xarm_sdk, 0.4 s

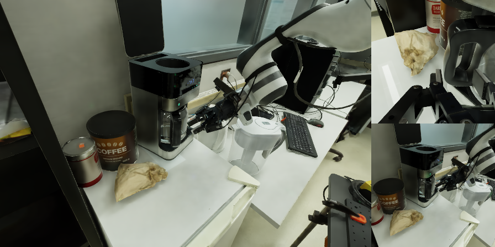R 701 61 156, 54 70 -46, 79 -62 -1, 45. Camera 430 520 523, 46 -70 -55, -80 -59 8
arm.set_servo_cartesian([701.4, 60.9, 156.4, -178.5, -62.3, 50.6])
arm.set_gripper_position(439)

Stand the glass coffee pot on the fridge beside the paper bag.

arm.set_servo_cartesian([703.6, 67.0, 163.9, -180.2, -64.8, 52.1])
arm.set_gripper_position(435)
